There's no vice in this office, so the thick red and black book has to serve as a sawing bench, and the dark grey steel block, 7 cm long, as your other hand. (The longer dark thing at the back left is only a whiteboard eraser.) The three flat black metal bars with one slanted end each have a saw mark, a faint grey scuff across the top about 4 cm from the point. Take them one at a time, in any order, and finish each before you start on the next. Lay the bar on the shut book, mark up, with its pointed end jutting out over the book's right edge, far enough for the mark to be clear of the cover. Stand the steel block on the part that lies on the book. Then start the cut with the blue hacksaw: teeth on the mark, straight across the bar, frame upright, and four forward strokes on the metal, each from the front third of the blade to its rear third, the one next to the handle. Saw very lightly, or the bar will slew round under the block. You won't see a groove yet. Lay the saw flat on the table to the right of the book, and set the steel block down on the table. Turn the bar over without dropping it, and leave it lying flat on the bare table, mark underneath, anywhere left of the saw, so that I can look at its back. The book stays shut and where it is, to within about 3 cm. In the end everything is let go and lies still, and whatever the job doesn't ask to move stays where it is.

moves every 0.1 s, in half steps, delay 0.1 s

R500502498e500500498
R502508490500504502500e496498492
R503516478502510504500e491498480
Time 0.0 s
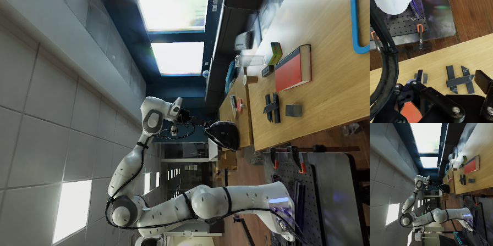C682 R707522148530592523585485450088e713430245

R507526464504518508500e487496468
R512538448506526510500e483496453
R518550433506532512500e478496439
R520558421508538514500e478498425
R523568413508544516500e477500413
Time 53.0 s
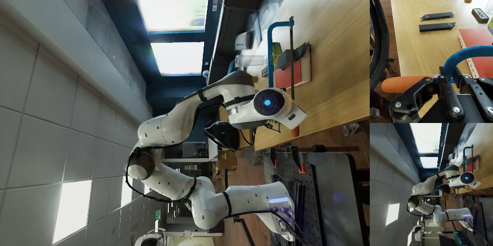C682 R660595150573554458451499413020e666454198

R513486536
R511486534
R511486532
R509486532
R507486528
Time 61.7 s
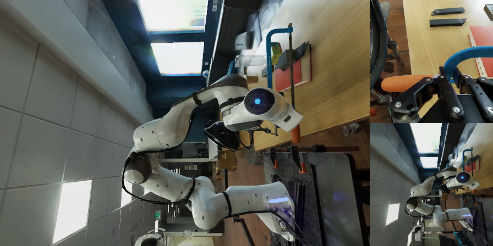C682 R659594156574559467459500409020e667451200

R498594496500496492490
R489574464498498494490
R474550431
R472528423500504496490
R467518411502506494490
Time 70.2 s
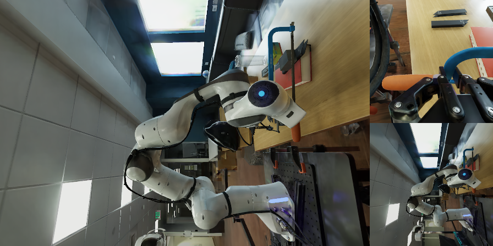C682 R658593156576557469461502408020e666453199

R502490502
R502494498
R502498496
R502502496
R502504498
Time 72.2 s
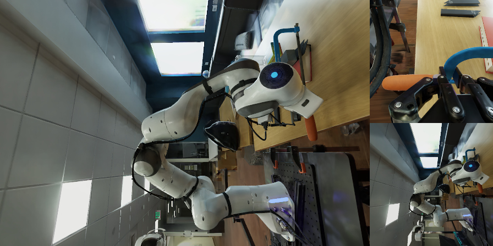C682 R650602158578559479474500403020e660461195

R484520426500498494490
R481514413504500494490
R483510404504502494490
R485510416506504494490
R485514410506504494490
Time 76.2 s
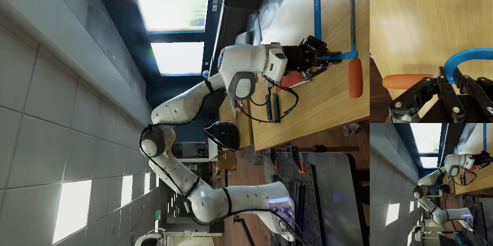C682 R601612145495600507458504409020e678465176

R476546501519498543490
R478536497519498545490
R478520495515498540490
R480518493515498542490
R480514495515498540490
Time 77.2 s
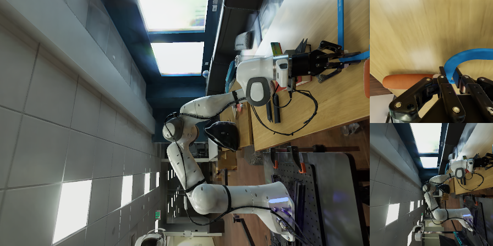C682 R600624145460588524456505410020e701487158

R476516501513496534490
R476512501511496528490
R476510499507496520490
R476506499504496514490
R476502499502498510490
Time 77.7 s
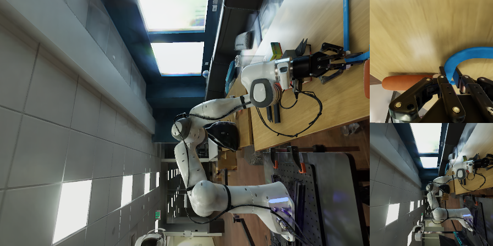C682 R600626146449581529456505410020e711497155

R478502499502498508490
R480502499502498508490
R482502499500498508490
R488502496500498506490
R494502496
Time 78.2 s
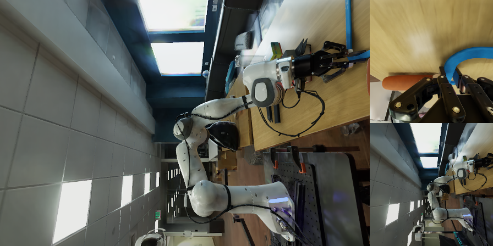C682 R597626146447580529456504410020e712499155

R500500496
R500500500
hold
hold
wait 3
R502500500500500500522
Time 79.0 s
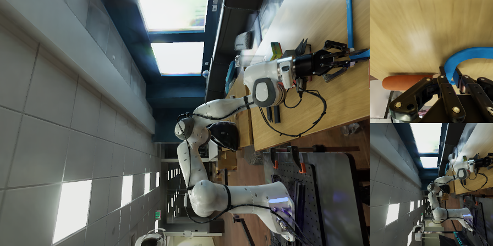C682 R596626146446579529457504410020e712501154

R502500500500500500522
R502500500500500500522
R502500500500500498514
R504500500
R504498498
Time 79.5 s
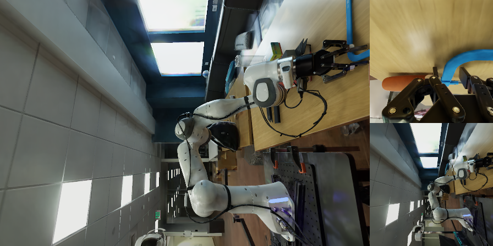C682 R596627146445578529457504410042e713500155

R504498498
R504498498
R504498498
R504498500
R504498500
R504498500
R504452500
R504408500
R514374496500500494500
R532358491500498490500
R561370478497494482513
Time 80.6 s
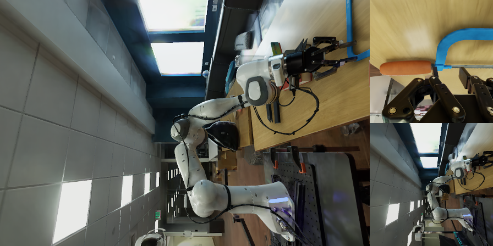C682 R594616144444578527458502409042e713494156

R581384466495492476513
R593412459493490474523
R595434455493488472514
R593448457493488472513
R589460455495488472515
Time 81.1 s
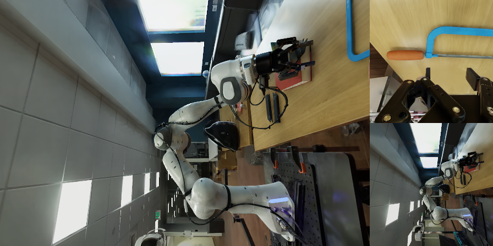C682 R604597134452585520463501407066e717473164

R589466451495486472511
R588470447493486472509
R571480464495490478500
R571484462495490478507
R573486456497488476507
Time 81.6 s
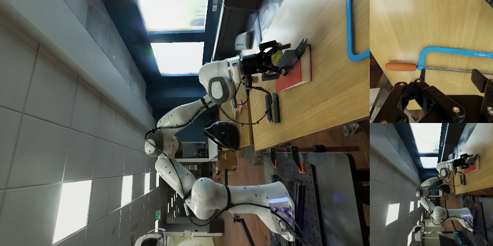C682 R618590123464593511471500404080e716461171

R580488448495486474505
R563492458497490478500
R561494454495490476500
R563496450497488474500
R572500442495488472500
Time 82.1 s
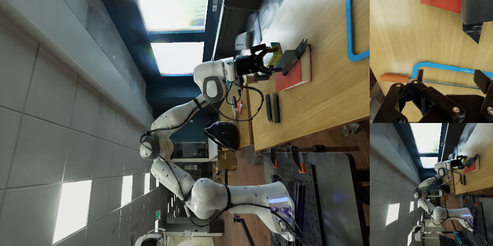C682 R629588114474596506479500402086e713456175

R559500452497490478500
R565504450495490476500
R570508448497490474500
R580510440497488470500
R563510452497492476500
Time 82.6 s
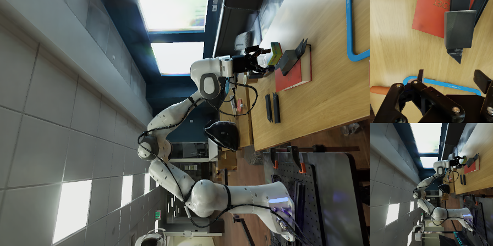C682 R640587103486599501486499401086e710454177

R559528452497492476500
R557550452497492476500
R549554461499492480500
R531578471502496486500
R515594482504498492500
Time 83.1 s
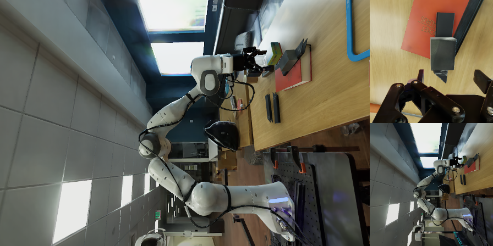C682 R648589095497600497491496400086e706456176

R510604488506500494500
R504594490
R502586488
R502574488
R504568490
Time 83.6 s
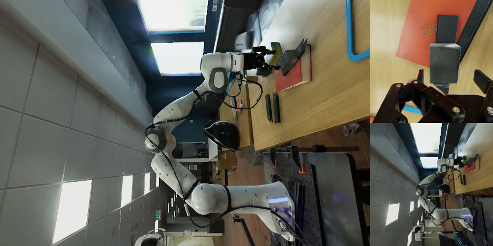C682 R649600094499600499492499400086e704462170

R504562492
R506556492
R506554494
R506546494
R508538500
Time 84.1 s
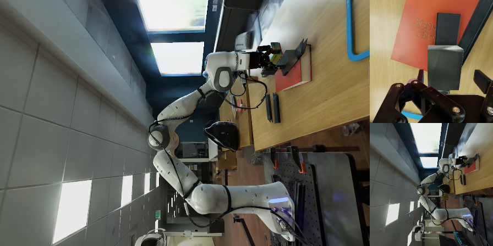C682 R649605094499600499492499400086e703466168

R510532506
R512528510
R512528510
R512528512
R512528512
R512528512
R512528510
R512528510
R510526508
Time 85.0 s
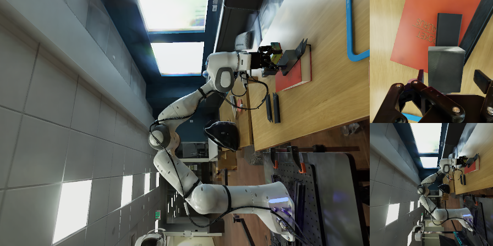C682 R649606094500600499492499400086e703466167

R504520506
R502512502
hold
R500498496
R500496496
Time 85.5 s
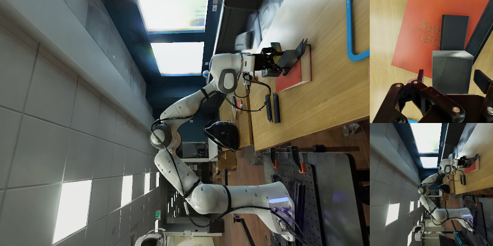C682 R650610095500600499491499400086e704468166

R500496496
R500496496
R500496496
R500496498
hold
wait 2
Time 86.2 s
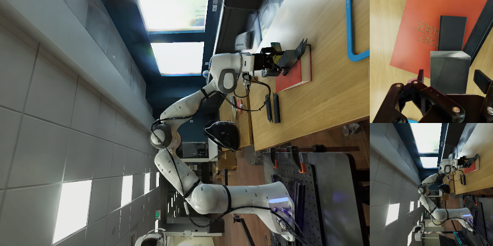C682 R650609095500600499491499400086e704468166

hold
hold
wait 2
R502500502500500500460
R502500502500500500460
R502500502500500500460
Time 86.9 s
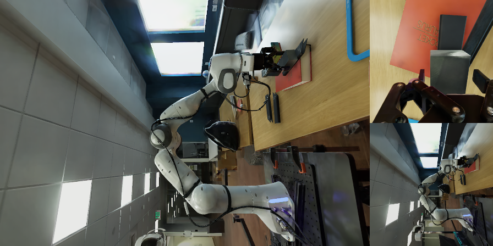C682 R650609095500600499491499400073e704468166

R502500502500500500460
R500500502500500500460
R502500498500500500460
R502500498500500500460
R502500498500500500460
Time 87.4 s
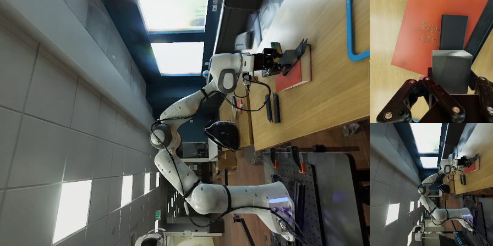C682 R650609095500600499491499400059e704467167

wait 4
R506458500
R508416504
R529402523
R545390541
R545398543
R556418558
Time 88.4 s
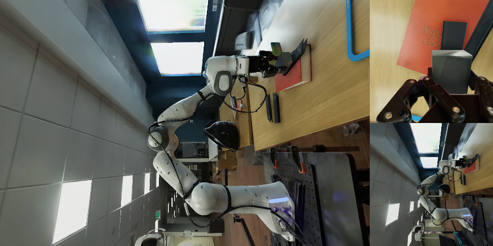C682 R653604097498600500492500400059e708464169

R560436568
R562450574
R546456559
R548456557
R550454555494502502490
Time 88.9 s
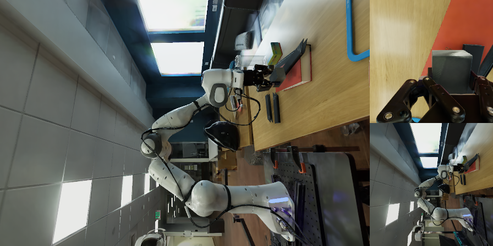C682 R665601108500600502492502400059e712455176

R556454558494502500490
R545452545492502500490
R549454547492500500490
R551454548492502500490
R558456556492502500490
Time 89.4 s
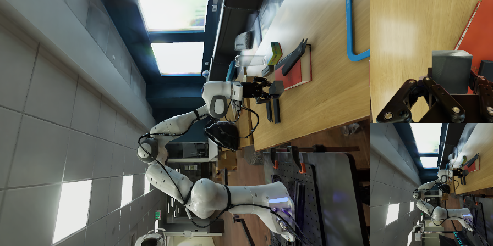C682 R675601118500600503492503400059e716450182

R547456543492502500490
R549464545492502498490
R551472544490502498490
R549476543490502498490
R547500535490502498490
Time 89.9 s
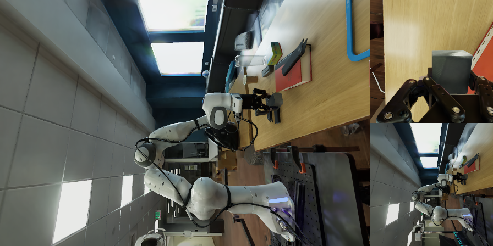C682 R685602129499600505492504400059e718446186

R541520525490502498490
R530526511490502498490
R510532500490502498490
R492532488492500498490
R481528481492500500490
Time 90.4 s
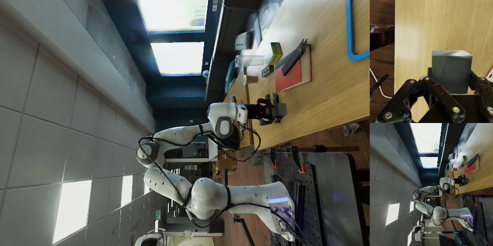C682 R694610137500600504492504400059e720448185

R479522475490500500490
R483514468490500500490
R487508468490500498490
R489502470490500498490
R489498472490500498490
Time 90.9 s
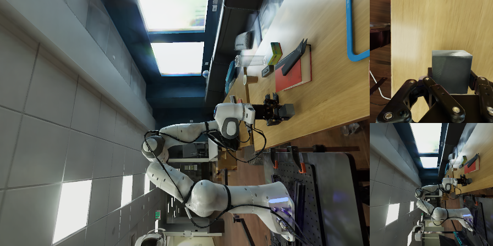C682 R693618137500600504491504400059e717453178

R489498472490500500490
R487498474492500500490
R487492474492500500490
R487486474492500500490
R489482474490500500490
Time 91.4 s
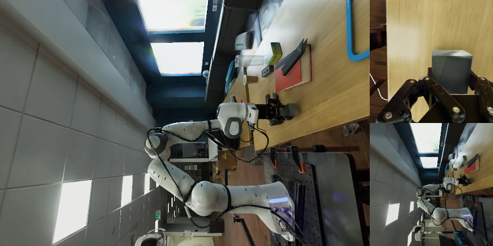C682 R693621137500600505491505400059e716456175

R489478476490500500490
R489476476490500500490
R489476478492500498490
R489476480492500498490
R494478486494500498490
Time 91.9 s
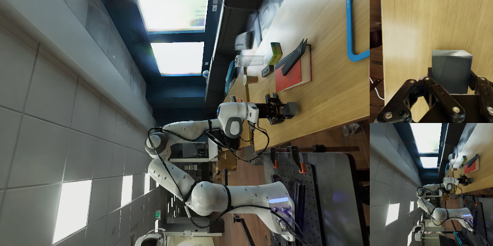C682 R692621135499600502492502400059e715456175

R500482494
R504488500
R508494506
R506498510
R504502510
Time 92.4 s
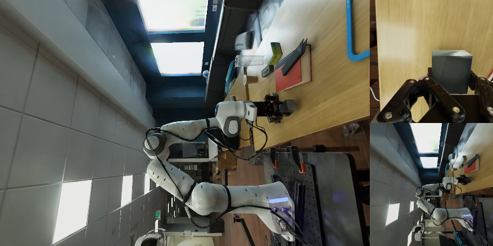C682 R691618133500600499492500400059e713454176

R500502508
hold
hold
hold
R500500496
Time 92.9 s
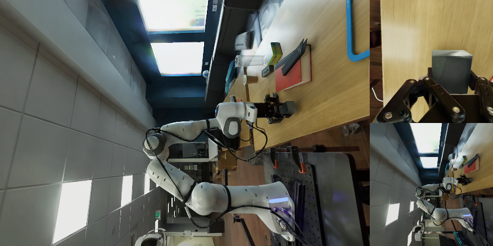C682 R692619134500600500492500400059e713454177

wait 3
R500512496
R500522496
R500534494
R500546494
R496556494
R492560494
R490552494502500500529
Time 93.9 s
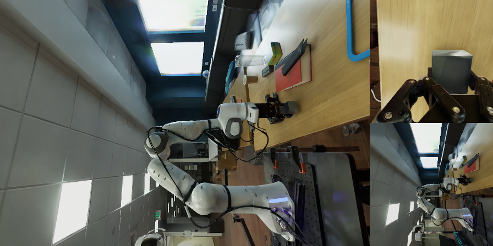C682 R693621134500600500492500400059e713456175

R492540494502500500529
R494528494500500498529
R498526500502500498522
R500530510506500496513
R501534518506500496500
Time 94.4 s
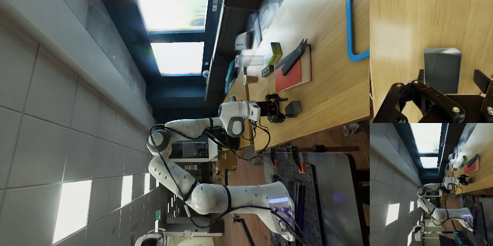C682 R691623131499600497491497400086e711458173

R503536518508500496500
R502532516506500498500
R500526508
R502516500
R502506496
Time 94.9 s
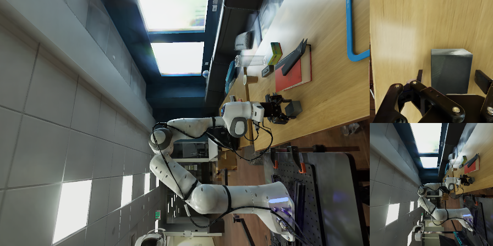C682 R691627134500600500491500400088e710461171

R502498496
R500494498
R500448500500498500500
R500402500
R500380498504488496500
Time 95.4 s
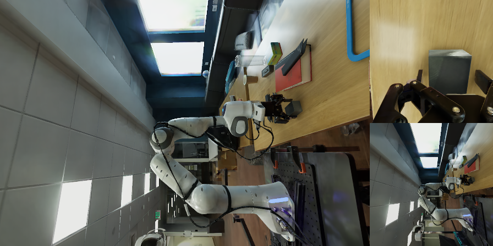C682 R691627132500600500491500400088e711461171

R506372500506480494500
R510398504510470490500
R504430508512464488500
R496458506516456486500
R490476502516450486500
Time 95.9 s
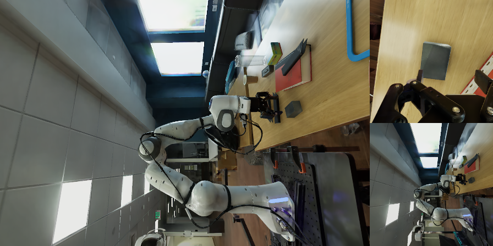C682 R691610128505600504508503400088e714450181

R484482492516448486500
R480484485516448486500
R479486483516446486500
R481490481516446486500
R481496481518446487500
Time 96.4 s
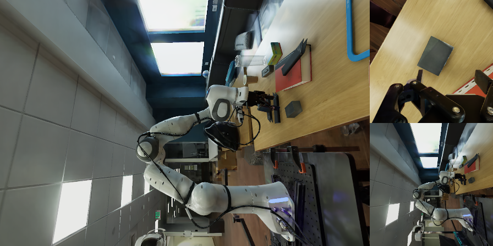C682 R689606126513598515540508409088e709449182

R481500479518446487500
R481500479518446487500
R479502479518444487500
R479500479518444487500
R477500477518446489500
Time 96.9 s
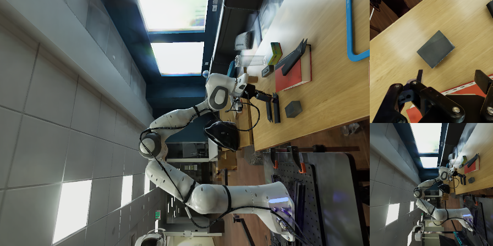C682 R687604122516595528569509429088e706453178

R477500477518446489500
R475498477518446489500
R475498477518444489500
R473498475518444489500
R473500475518446491500
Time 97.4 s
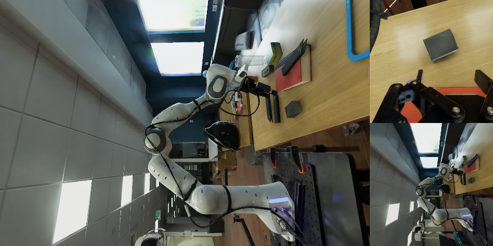C682 R685603118514590541590505457088e704459173

R473500475518446493500
R471502475520446499500
R471502473520446503500
R471502471520446507500
R471502471520444513500
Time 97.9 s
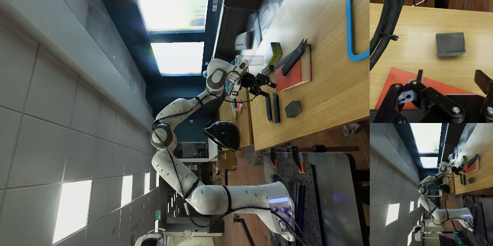C682 R683601114505585552599501490088e703466168

R471502471521444517500
R473502469519444521500
R475502467519444523500
R473500467519444523500
R471498467519444523500
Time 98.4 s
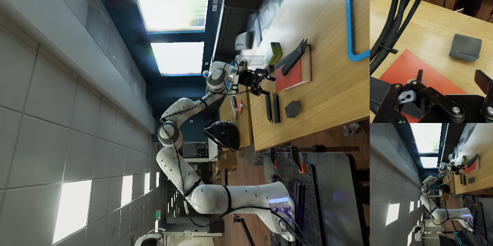C682 R680602109482579558597505524088e708473163

R469496465519444523500
R467496465517444526500
R467494463517444526500
R467492463517442526500
R469490463517442526500
